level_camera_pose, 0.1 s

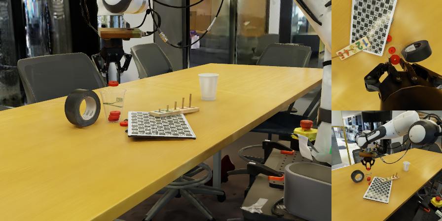R -186 207 1342, 0 100 -5, -93 -2 -36, 37. Camera 349, 0 23 97, 100 2 0
R453552586500600495407498464037

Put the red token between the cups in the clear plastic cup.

R454551584501600499407500464000
